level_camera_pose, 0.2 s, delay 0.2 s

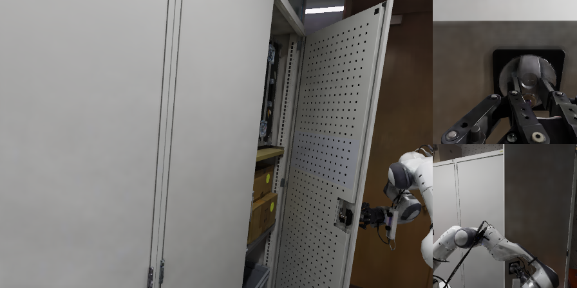R 677 418 1235, -97 1 -26, -1 -100 0, 28. Camera 658, 1 11 99, 100 -9 0
R669605559403501474499400500028

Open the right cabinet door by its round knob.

R669605559403501474499400500004
